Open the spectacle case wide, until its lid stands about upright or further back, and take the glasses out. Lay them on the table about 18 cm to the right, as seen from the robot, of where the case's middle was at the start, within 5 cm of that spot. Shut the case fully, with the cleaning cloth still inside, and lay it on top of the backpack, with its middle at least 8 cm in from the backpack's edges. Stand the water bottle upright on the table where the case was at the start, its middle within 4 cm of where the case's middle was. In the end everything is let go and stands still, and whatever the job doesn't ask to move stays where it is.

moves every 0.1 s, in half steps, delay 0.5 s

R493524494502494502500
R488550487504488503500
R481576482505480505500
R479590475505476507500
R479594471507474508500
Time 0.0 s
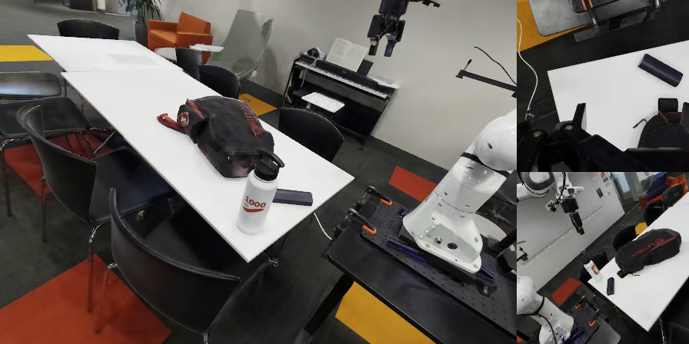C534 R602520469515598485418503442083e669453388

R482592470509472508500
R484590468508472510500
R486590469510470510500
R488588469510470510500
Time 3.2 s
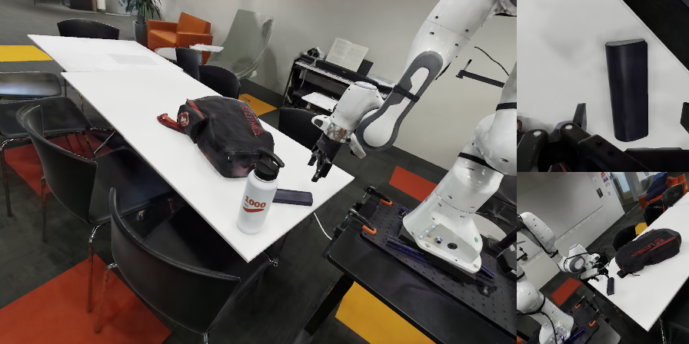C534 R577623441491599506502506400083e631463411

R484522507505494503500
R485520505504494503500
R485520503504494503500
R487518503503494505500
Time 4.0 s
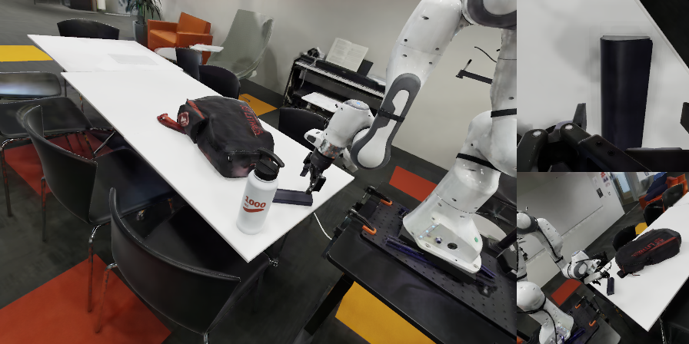C534 R574634438490599510511511401083e617471411

R491498506
R491498506
R492500507
R495500503
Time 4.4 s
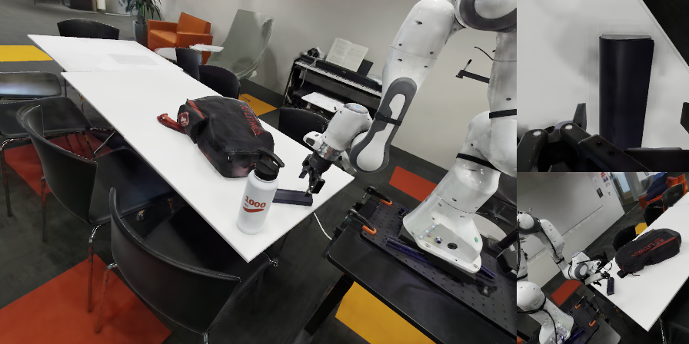C534 R574636438489599510512511401083e615473412

hold
hold
hold
hold
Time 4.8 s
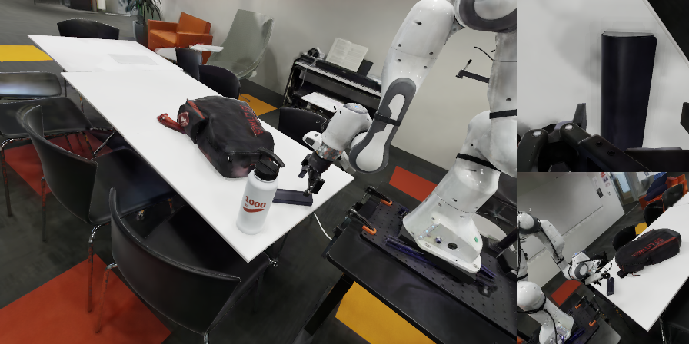C534 R573636439489599511512512402083e614474411

R496518501
R489534504
R485552505
R480566506498504500500
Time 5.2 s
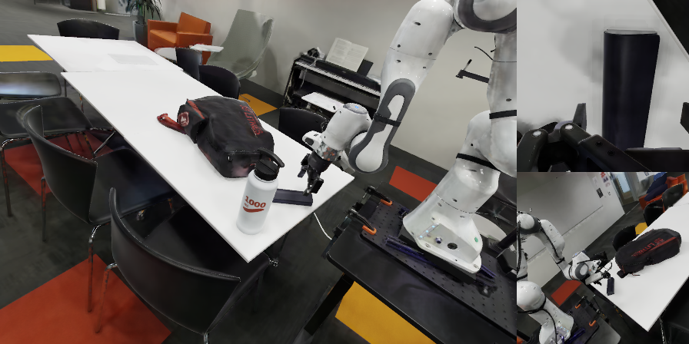C534 R573636439488599511513513402083e613474411

R477572503
R473574503498506502500
R475568495498506502500
R478562487498506502500
R485542472498506502500
R492526461498506502500
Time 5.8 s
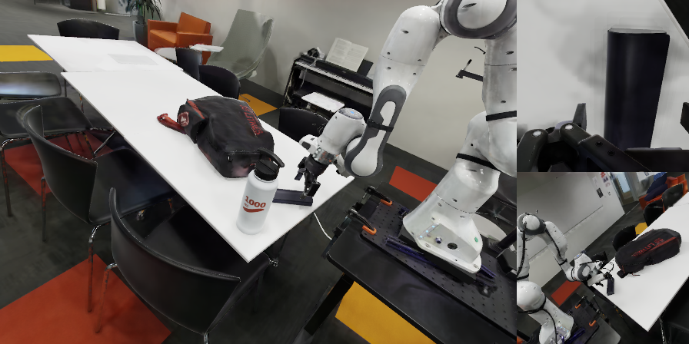C534 R571642440489599512514513402083e609479413

R496512452498508502500
R499504447498508502500
R504500444498506502500
R510500441498506500500
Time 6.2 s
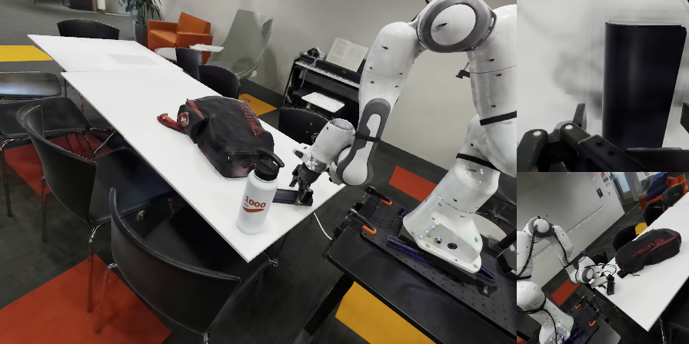C534 R569651440489599512514513402083e602487414

R515502448498506500500
R512496470506506499500
R512492490514506501500
R512490502518506502500
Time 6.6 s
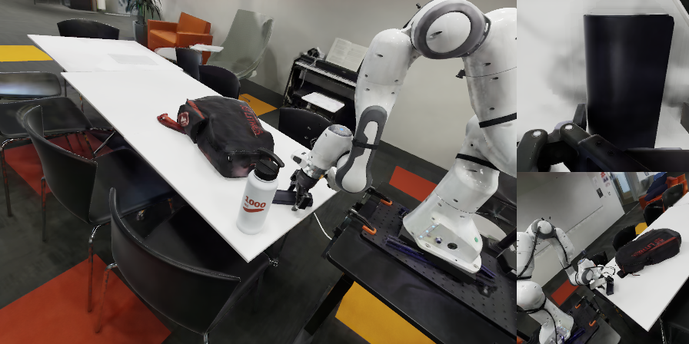C534 R567654435488599512513513402084e599490411

R509490504516506501500
R511490506512506502500
R512490513509506504500
R512488519509506504500
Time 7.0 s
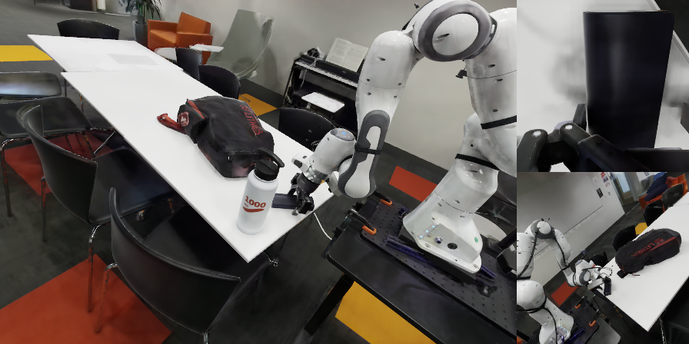C534 R567654430487598513513515402084e597490406

R512488519509504504500
R512492513507504504500
R513494505506504501500
R514496501
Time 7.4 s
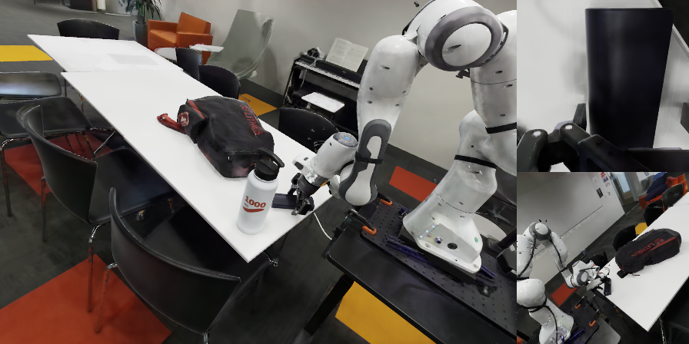C534 R567652431486597521513522403084e595492397

R515496499
R513496499
R515496499
R513496499
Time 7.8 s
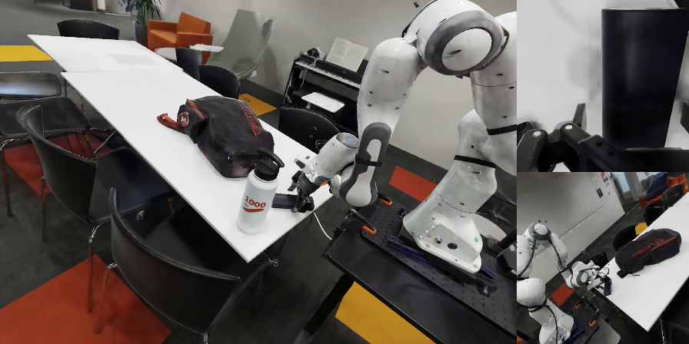C534 R566651433484596524513526404084e594493395

R509496498
R503496496
R500496498
R498496498
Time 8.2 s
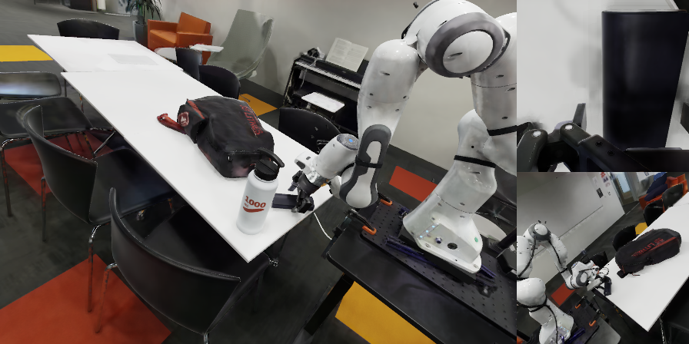C534 R567651434484595526512528405084e594493394

R498496498
R498496498
R498498498
R498498498
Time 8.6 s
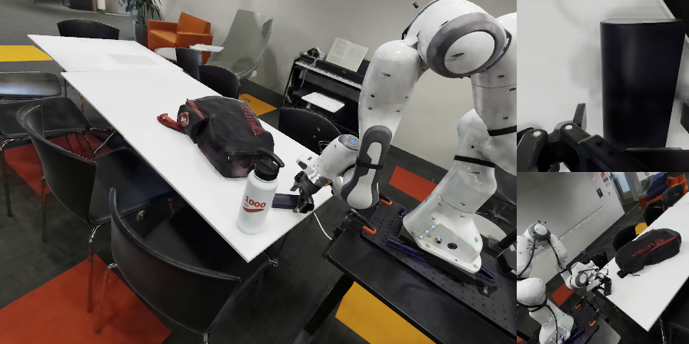C534 R568651434485595526510528405084e594493393

R498498498
hold
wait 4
R497502505500498500500
R494506511500496498500
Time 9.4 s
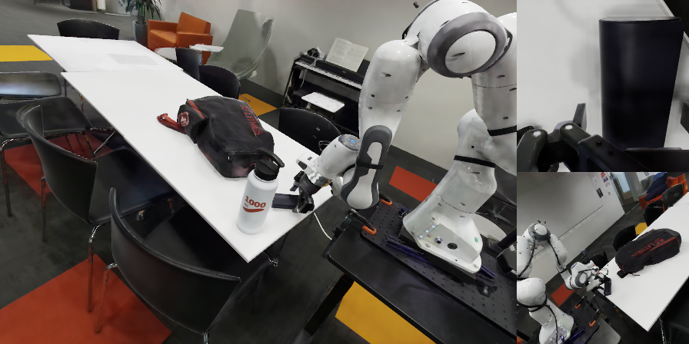C534 R568651433484595526511528405084e594493393

R492504519
R491502525
R488496526
R488490526
R489484524
R489482524498498500500
R491480525
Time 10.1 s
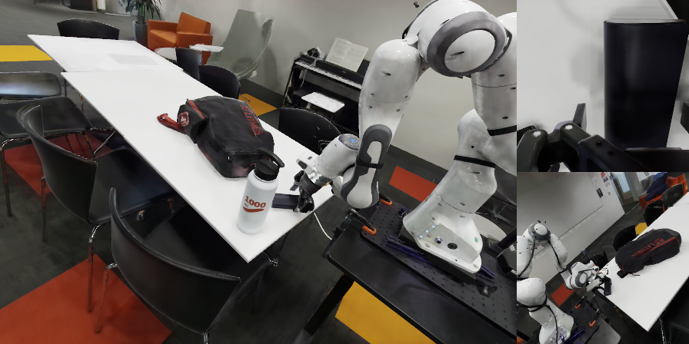C534 R568651434484595526512528405084e594492394

R495480525
R498476530496498497500
R499472535
R500468539496496497460
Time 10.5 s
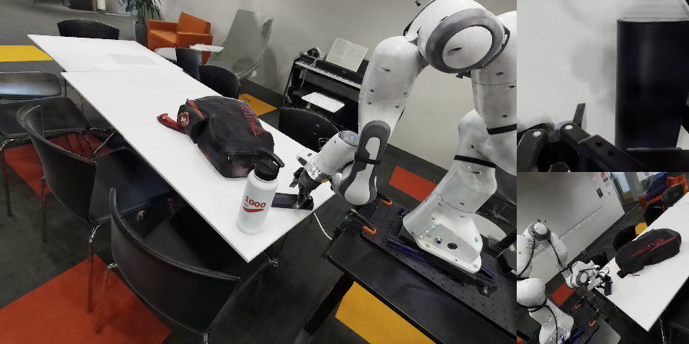C534 R567649437483595527512529405084e595491396

R501466543496496497460
R502462529495496497460
R505460517495498497467
R507464497486498489477
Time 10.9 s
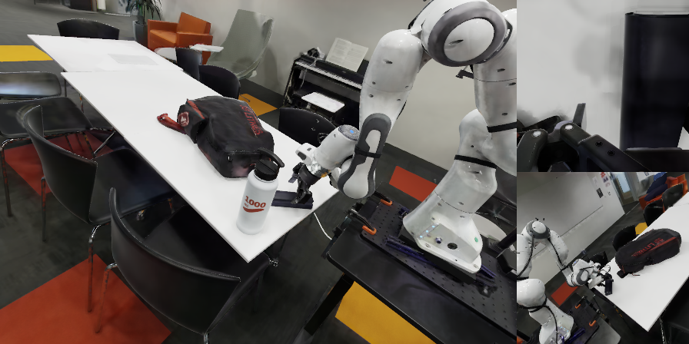C534 R566646441482595526511529405084e597489399

R510468480477500483486
R510474473471500473500
R507478477470502469500
R500482490479502475500
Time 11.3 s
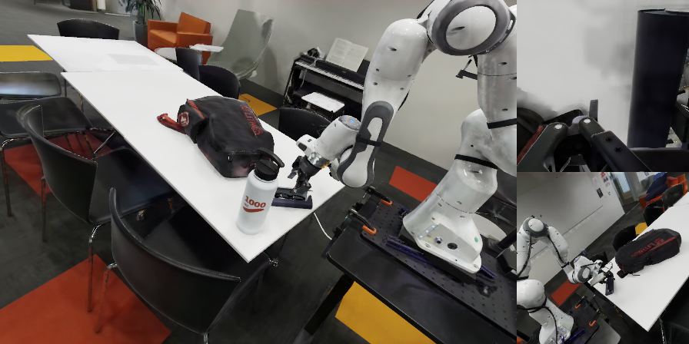C534 R565641447481595525512528405057e602484404

R499488494477502475500
R502496490473500474500
R502502492476500477500
R499502496474502478500
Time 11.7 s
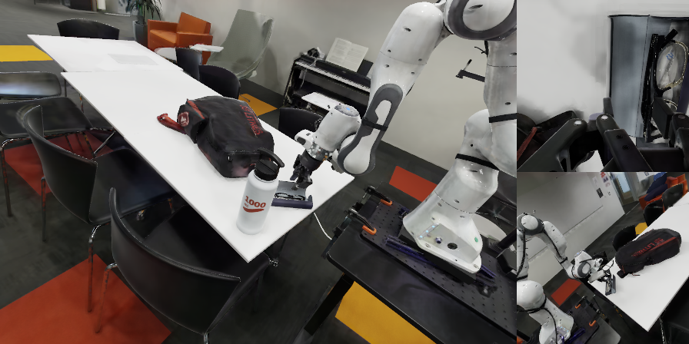C534 R567638443489598515514516402039e609477409

R498502489470502477500
R496504489477502483500
R493508496486502489500
R494512499493502492500
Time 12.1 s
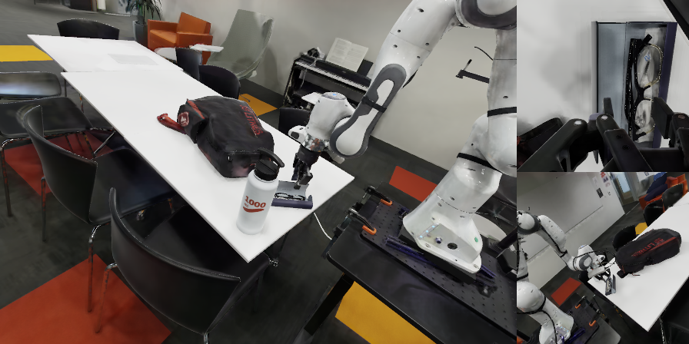C534 R567635441501600502514502401039e617473415

R496516497495502493500
R496516497497502493500
R496516499497502495500
R496516501
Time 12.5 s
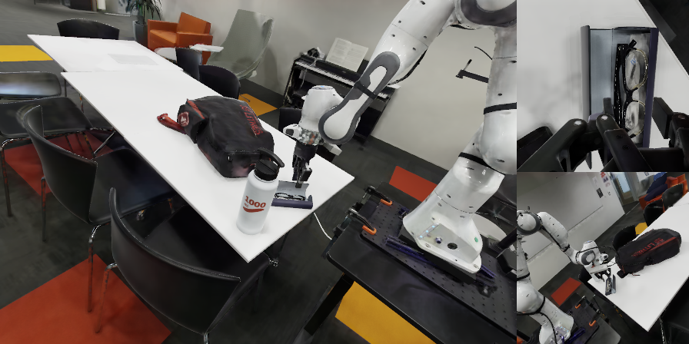C534 R568633440509599490514489402039e620473420

R496514501
R498510502
R498506502
hold
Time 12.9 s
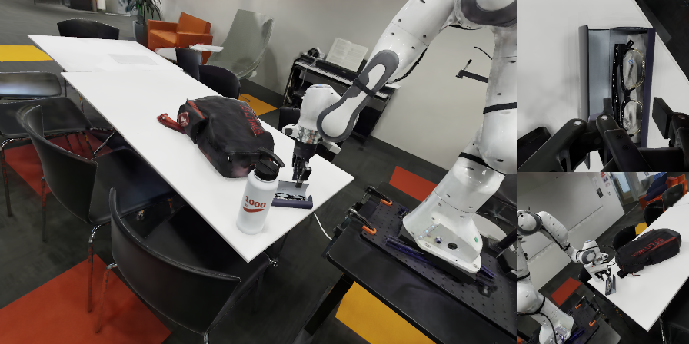C534 R568633439511599489514487402039e620473420

hold
R502496500
R504496501
R504496501
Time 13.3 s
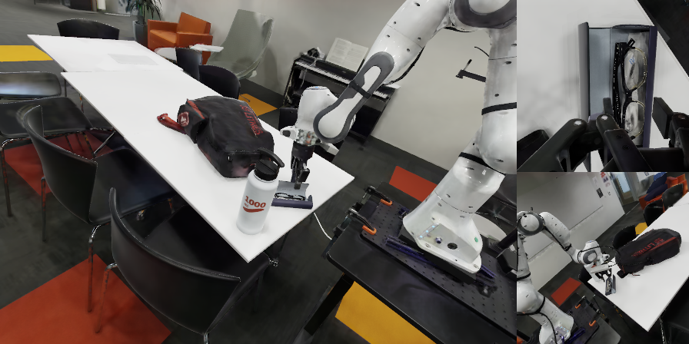C534 R567635439512598488513486402039e619474422

R504496501
R504496501
R504496501
R504496501
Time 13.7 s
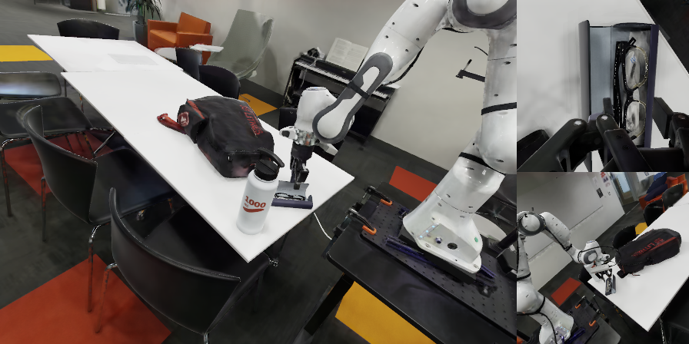C534 R567635440512598487513486402039e618475422

R504496501
R502496498
R502496498
R502496498
R502496498
R504496499
R502498498
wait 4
R515512505498500500500
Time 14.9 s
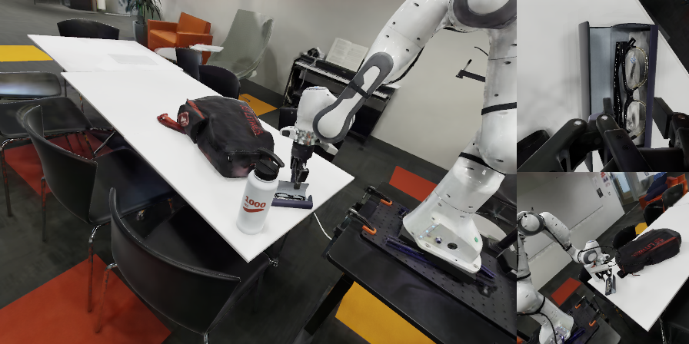C534 R567635440512599488513486402039e619475422

R531524510494500499500
R538538514492500498500
R539550516492498500500
R522560511494496501500
R507566504495496503500
R492556500497496505500
R486552499499496506500
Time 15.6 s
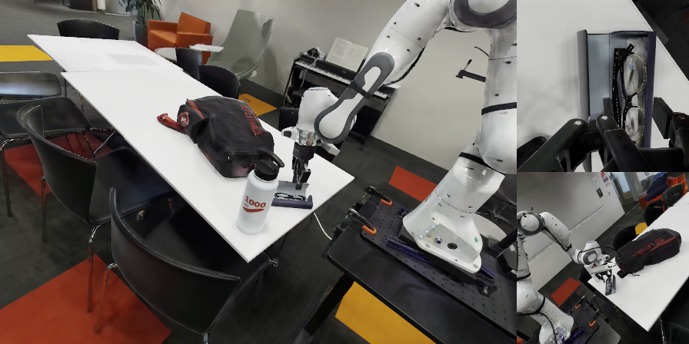C534 R570636440513598487512485402039e619475422

R484548501499496506500
R481542504499496506500
R481542504499496506500
R479542502499496506500
